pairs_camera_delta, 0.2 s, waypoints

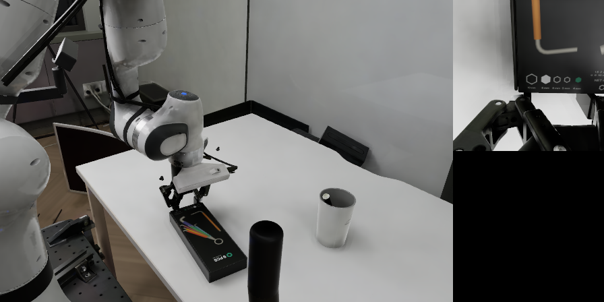R -110 160 1019, -4 84 54, -88 23 -42, 49. Camera 630, 0 -88 -47

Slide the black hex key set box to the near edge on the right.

position x=+17 y=+12 z=-55 rotation rx=-1.4 ry=-2.5 rz=-1.6 grip=+1
